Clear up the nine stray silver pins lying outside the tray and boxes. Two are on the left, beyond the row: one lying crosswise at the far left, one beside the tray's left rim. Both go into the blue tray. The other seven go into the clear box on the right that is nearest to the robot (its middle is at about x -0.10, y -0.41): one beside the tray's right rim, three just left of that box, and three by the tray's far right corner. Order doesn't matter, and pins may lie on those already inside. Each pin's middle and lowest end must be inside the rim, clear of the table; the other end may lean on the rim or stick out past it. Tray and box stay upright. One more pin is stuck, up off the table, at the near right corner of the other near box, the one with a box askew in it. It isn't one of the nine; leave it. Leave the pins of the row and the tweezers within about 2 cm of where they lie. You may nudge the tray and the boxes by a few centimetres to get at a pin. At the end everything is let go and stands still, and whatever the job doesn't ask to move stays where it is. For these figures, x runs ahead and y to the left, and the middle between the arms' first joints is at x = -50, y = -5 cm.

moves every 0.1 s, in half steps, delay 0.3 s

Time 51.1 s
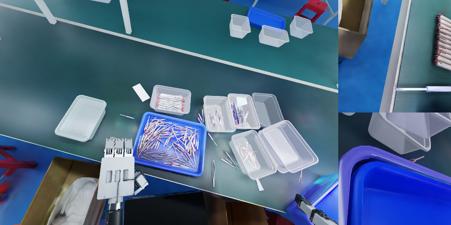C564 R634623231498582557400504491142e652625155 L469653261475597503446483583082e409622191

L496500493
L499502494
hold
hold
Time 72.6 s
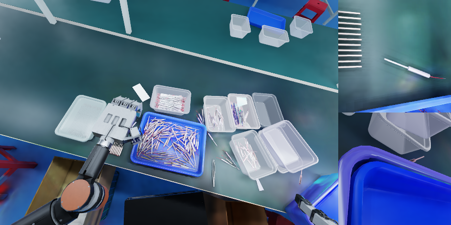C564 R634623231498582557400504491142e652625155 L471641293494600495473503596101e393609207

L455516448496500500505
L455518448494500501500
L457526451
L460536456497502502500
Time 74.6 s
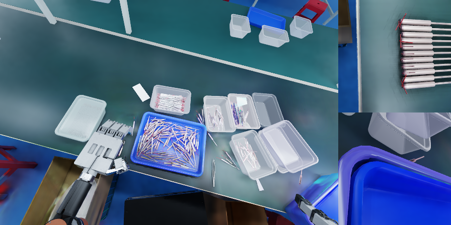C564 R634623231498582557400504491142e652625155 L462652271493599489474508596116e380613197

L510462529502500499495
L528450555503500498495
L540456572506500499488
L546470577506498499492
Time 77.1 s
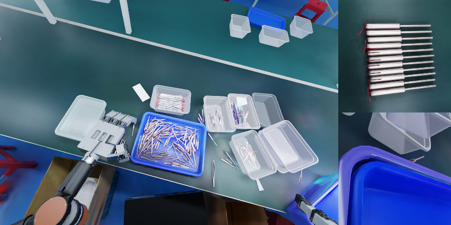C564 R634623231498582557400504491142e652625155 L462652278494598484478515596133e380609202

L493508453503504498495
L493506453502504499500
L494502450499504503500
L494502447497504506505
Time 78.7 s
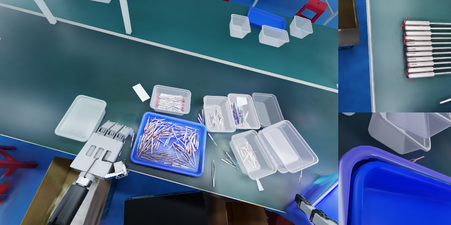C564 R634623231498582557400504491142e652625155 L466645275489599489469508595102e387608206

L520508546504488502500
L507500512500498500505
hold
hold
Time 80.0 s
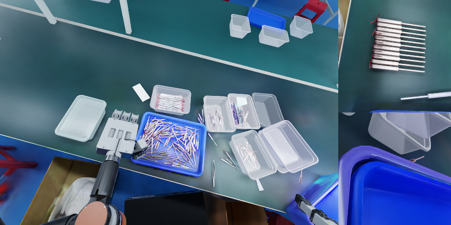C564 R634623231498582557400504491142e652625155 L471644277472592473456513589117e408607212

L499512487
L496508481
L496504477e503520477
L495502464e502524471
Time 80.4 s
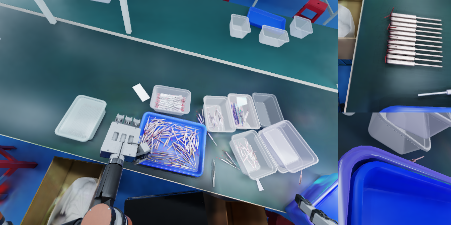C564 R634623231498582557400504491142e652625155 L471647274472592472456514589118e411611208

L493504453
L491502450
L491502450
L489504451
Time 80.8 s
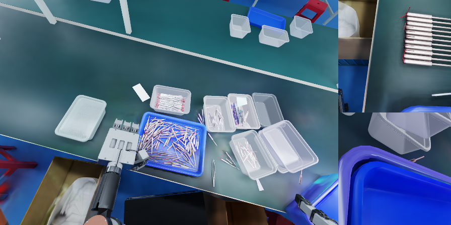C564 R634623231498582557400504491142e652625155 L469648266473592472456514589122e410614203

L489504451
L490502448
L490502448
L491502450
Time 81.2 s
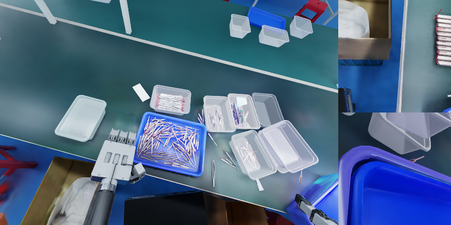C564 R634623231498582557400504491142e652625155 L468648257473592472456514589124e408617200

L489504451498502501500
L493502469
L498498489
L501490502
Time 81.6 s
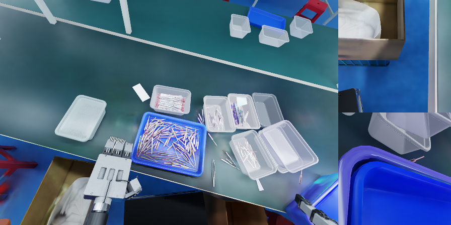C564 R634623231498582557400504491142e652625155 L465648247472592472457514589123e406619196

L502484508
L499480514511506498494e478488518
L496480521523512496493e454488516
L492494521527514498488
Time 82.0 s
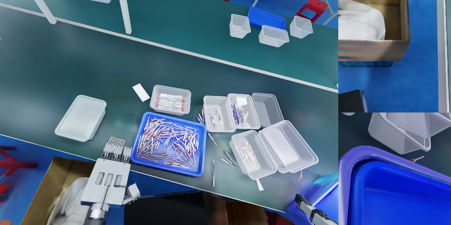C564 R634623231498582557400504491142e652625155 L465645247472592473458513590119e403619196

L492508521527514498491
L492518521527514498488
L491522519526514501492
L491528519526514501478
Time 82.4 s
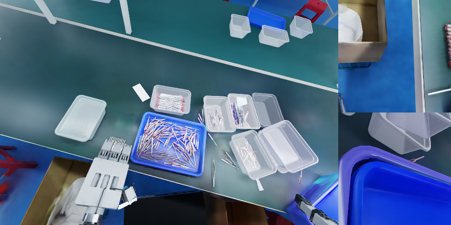C564 R634623231498582557400504491142e652625155 L465644252474596495467496594099e394618196

L490534522527514498483
L491522512514508501500e477488504
L494506501e496494509
hold
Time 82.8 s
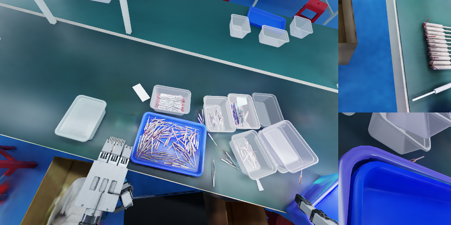C564 R634623231498582557400504491142e652625155 L464649256477596515476480595068e386616195

hold
hold
L506494506493488500526
L510486513484476500526
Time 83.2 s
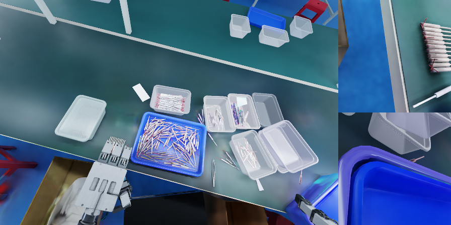C564 R634623231498582557400504491142e652625155 L463650256476596516477478595070e386616196

L518482515480472498516
L520484514480474498506
L519498512480474498500
L517510513481474500500
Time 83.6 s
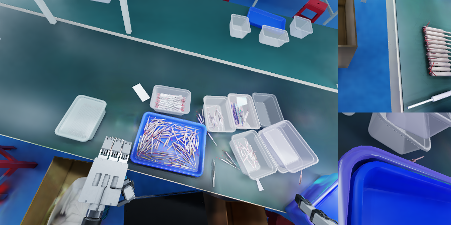C564 R634623231498582557400504491142e652625155 L465647259473596501461489591097e396618196

L512520505490486499500
L505524497
L499520491
L500512488
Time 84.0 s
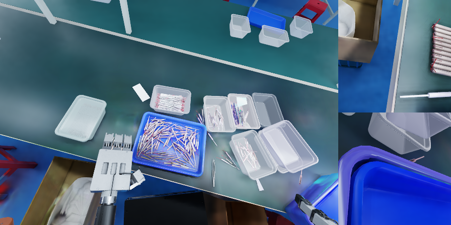C564 R634623231498582557400504491142e652625155 L468650260475596487449498586099e407619196

L499506482
L498504478
L496502470500504500500
L496500465500508500500
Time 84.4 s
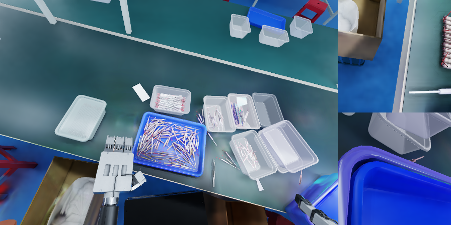C564 R634623231498582557400504491142e652625155 L467652258475596487449498586099e407620195

L492502463498512501500
L488502463498516501500
L492500479500510500500
L496498493
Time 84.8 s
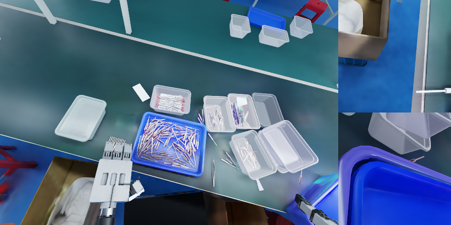C564 R634623231498582557400504491142e652625155 L466652250474596489455498589101e403621192

L499490503
L501484509
L498476515509506499494
L494470517515514498494
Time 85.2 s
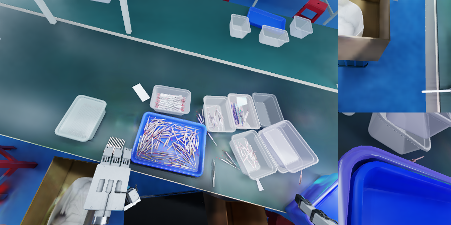C564 R634623231498582557400504491142e652625155 L465651248473596490458498590101e399621192

L491486519518518499491
L490500522521518499493
L489516521520518502484
L489526521519518500487
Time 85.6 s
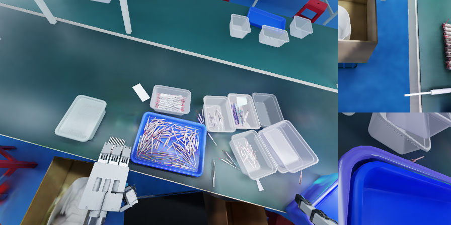C564 R634623231498582557400504491142e652625155 L465647252475597501465490593092e393619194

L491518512510510501500e471482510
L493506504e493492509
hold
hold
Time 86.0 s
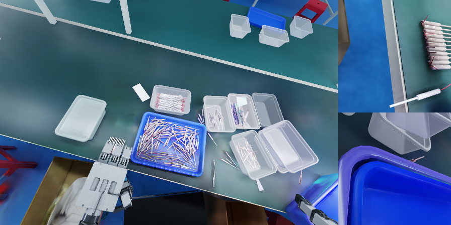C564 R634623231498582557400504491142e652625155 L463650256476596516476479595070e384615196

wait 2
L498502501500502500500
L498504504
L498504504501502502500
L499504503
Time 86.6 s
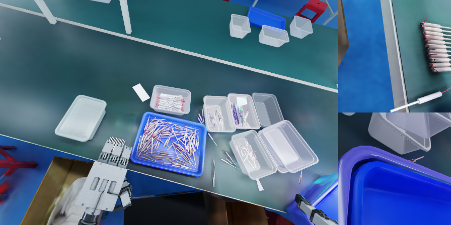C564 R634623231498582557400504491142e652625155 L463650256476596516477479595070e383615197

L499504503500504500500
L499504503
L497504502
L498504501
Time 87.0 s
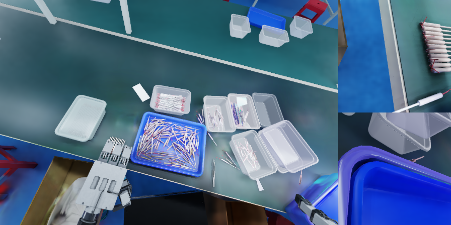C564 R634623231498582557400504491142e652625155 L463651257476596516478478595070e383614197

L499504503500504500500
L499504503
L498504504
L498504504500504500500
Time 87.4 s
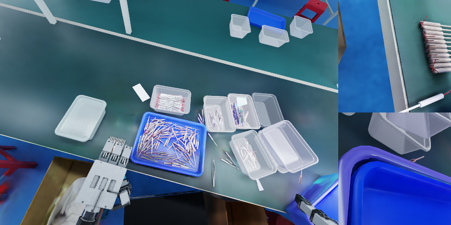C564 R634623231498582557400504491142e652625155 L463652257476596517480478596070e381613198

L497504502
L497504502
L499504503500504500500
L499504503
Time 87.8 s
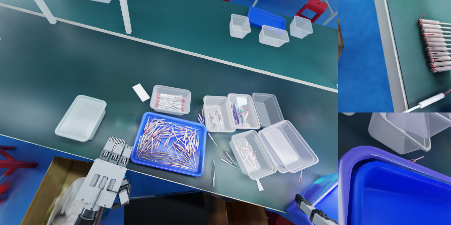C564 R634623231498582557400504491142e652625155 L462653258476596517482478596070e380612198

L497502502
L500502500
L500504500
L500506500
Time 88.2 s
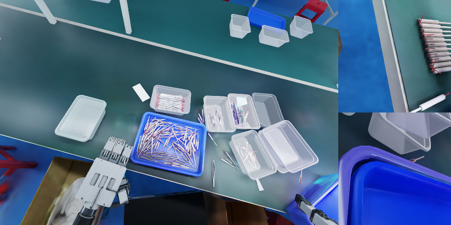C564 R634623231498582557400504491142e652625155 L462653258476596518483478596070e379612198

L500506500
L499506498
L499506498
L500506500
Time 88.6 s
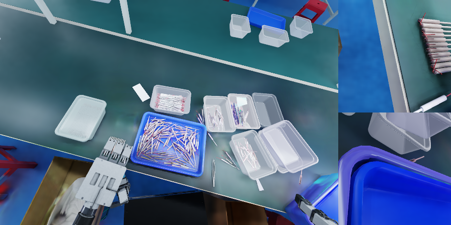C564 R634623231498582557400504491142e652625155 L462654258476596518483478596070e379612198

L500504500
L502504499
L502506499
L500506500
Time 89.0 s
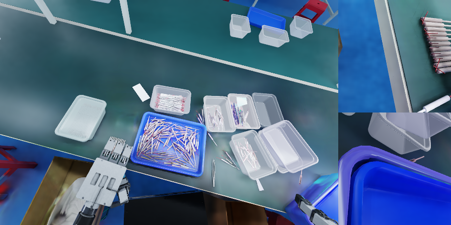C564 R634623231498582557400504491142e652625155 L462655258476596518483478596070e379612198

L499504498
L499504498
L500506500
L500506500
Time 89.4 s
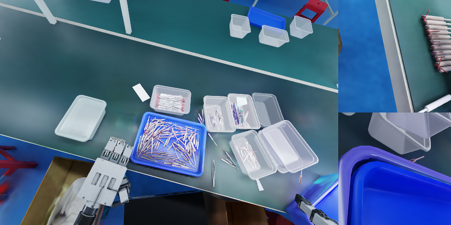C564 R634623231498582557400504491142e652625155 L462656258477596518483478596070e379612198

L500500500
hold
hold
L500498500
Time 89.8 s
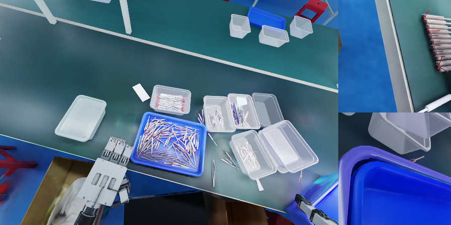C564 R634623231498582557400504491142e652625155 L462656258477596518483478596070e379612198

L500496500
hold
L500500500500500500483
L500500500500500500483
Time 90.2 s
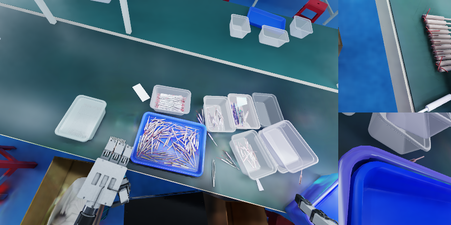C564 R634623231498582557400504491142e652625155 L462656258476596518483478596070e379612198

L500502500500500500492
L498504501500500500494
hold
L500500500
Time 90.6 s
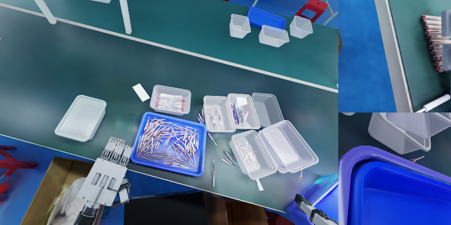C564 R634623231498582557400504491142e652625155 L462655258477596518483478596053e379612198

L499496498
L499492498
L500484500
L501478502
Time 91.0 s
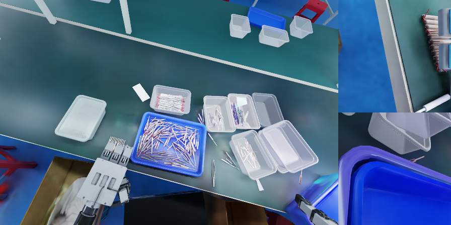C564 R634623231498582557400504491142e652625155 L462655258476596518483478596049e379612198

L500454504
L500434507
L501458506
L501490502
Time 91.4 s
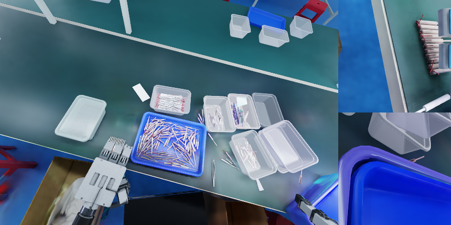C564 R634623231498582557400504491142e652625155 L462649259476595518483478596049e379611199

hold
hold
L522490517498498497500
L545480534497498495500
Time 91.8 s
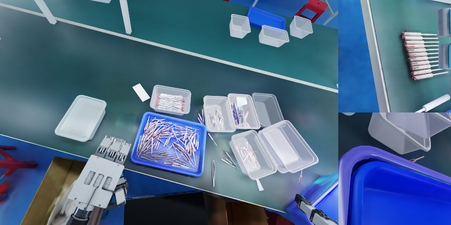C564 R634623231498582557400504491142e652625155 L463644260477596517483478596049e381609202

L556484539497498490500
L557492538496496489500
L557500538496494489500
L559504537495494487500
L556510536494496490500
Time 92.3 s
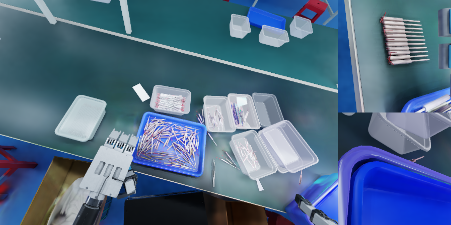C564 R634623231498582557400504491142e652625155 L474642268483598514479483596049e390610205

L556514536494496490500
L552522537495496491500
L548530534496498493500
L526518520
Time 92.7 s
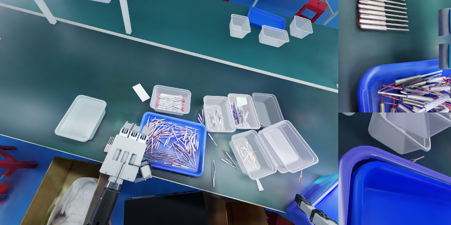C564 R634623231498582557400504491142e652625155 L485644275490599509475488596049e400611206

L506504506
hold
hold
hold
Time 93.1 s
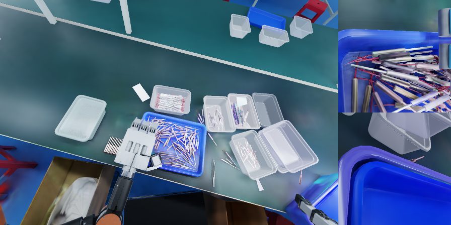C564 R634623231498582557400504491142e652625155 L491648279493599507474491596049e407611207

L500500500500500500524
L500500500500500500524
L500500500500500500509
hold
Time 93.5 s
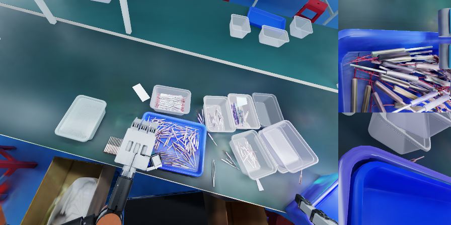C564 R634623231498582557400504491142e652625155 L491648279493599507474491596058e407611207

hold
hold
L500494500500500500506
L500488500500500500506
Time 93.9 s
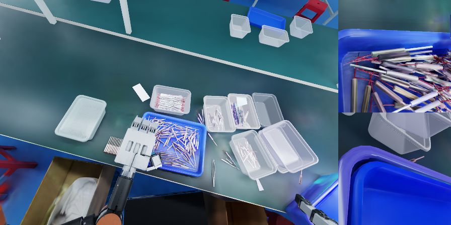C564 R634623231498582557400504491142e652625155 L491648279493599507474491596066e407611207

L478470518496496486507
L454454536491494473505
L441460546488492472509
L442472548489492469508
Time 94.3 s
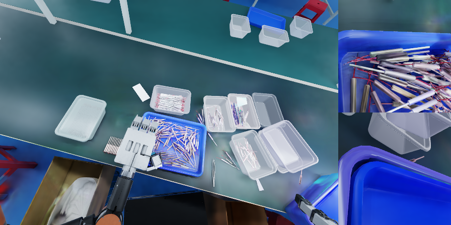C564 R634623231498582557400504491142e652625155 L490644281498600506472494596072e404610208

L442478548489492469511
L440480547488492472508
L440482547489492469511
L440486547488492468508
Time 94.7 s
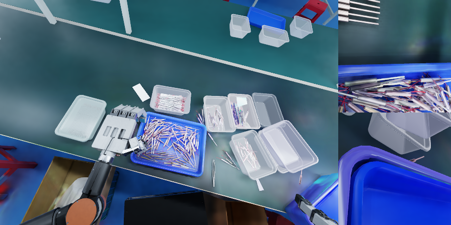C564 R634623231498582557400504491142e652625155 L478638290521598497468510594083e392607209

L440494547487492470517
L440498547487494470514
L463500529494496485507
L488502507
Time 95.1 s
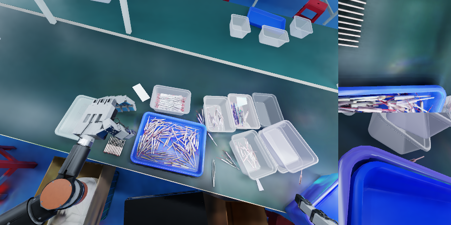C564 R634623231498582557400504491142e652625155 L466634300545589490467527591099e383604209

hold
hold
hold
Le499502498
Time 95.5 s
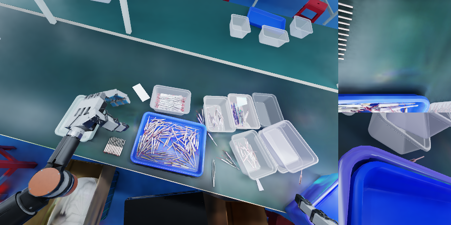C564 R634623231498582557400504491142e652625155 L461634304550586488467531589104e380604208

L502498499500502500500e498502497
L503496498503506501500e498504497
L505496497504510502500e497504495
L505494497503512505500e499506494
L504490495504512507500e500508493
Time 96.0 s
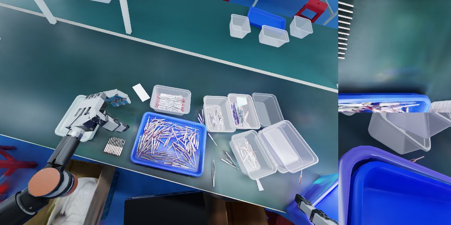C564 R634623231498582557400504491142e652625155 L462634303550586488469530590104e380604208

L506488494507514508500e499508491
L503488494509518507500e497510490
L500488493510520508500e496510489
L496486493512520512500e498510489
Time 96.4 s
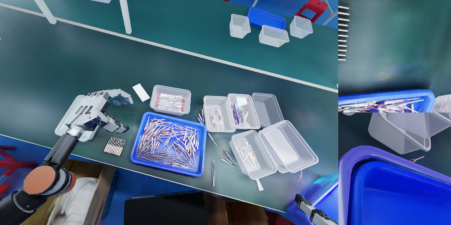C564 R634623231498582557400504491142e652625155 L464632302543589486479525595104e380606206

L495484491515522514500e497512488
L490484492518522515500e497512488
L484484493519522517500e496512486
L479484492520522518500e496512486
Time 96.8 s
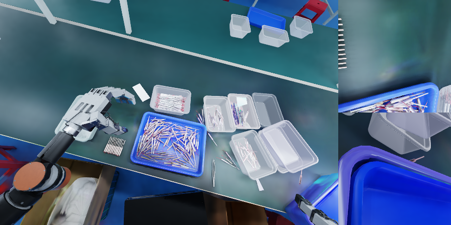C564 R634623231498582557400504491142e652625155 L463629300534593489491515598105e379608204

L475484489523524519500e495514484
L466488490527524521500e495512484
L465488488527524521500e494512485
L460490487529524525500e494512485
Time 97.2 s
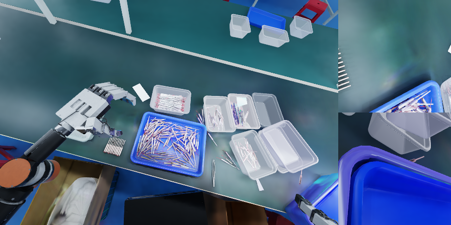C564 R634623231498582557400504491142e652625155 L459626298518598500508499600105e378610201

L452492486531524526500e493512483
L449496484532522527500e492512482
L445498482531522528500e490510483
L442500481532524530500e491508485
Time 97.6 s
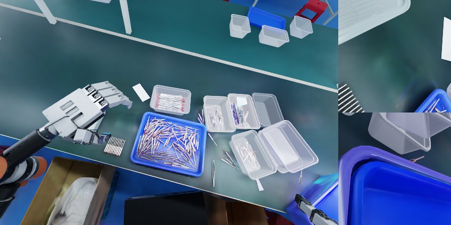C564 R634623231498582557400504491142e652625155 L451624295502598520529481594105e377612198

L439502480533524532500e491508485
L437504477530522531500e490508483
L435506473529522529500e490508483
L436508470529524529500e490508483
